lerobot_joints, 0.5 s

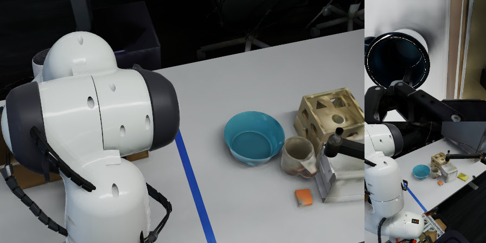R joints -47 11 48 -139 -16 144 103, 478 19 128, -4 0 -100, 100 -2 -4, 89. Camera -249 -48 1129, 59 -18 -79, -29 -96 0
{"j1.pos": -46.8, "j2.pos": 11.2, "j3.pos": 47.8, "j4.pos": -139.2, "j5.pos": -15.5, "j6.pos": 143.7, "j7.pos": 103.4, "grip.pos": 100}

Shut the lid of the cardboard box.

{"j1.pos": -41.5, "j2.pos": 14.4, "j3.pos": 42.8, "j4.pos": -138.6, "j5.pos": -19.5, "j6.pos": 147.7, "j7.pos": 106.6, "grip.pos": 100}
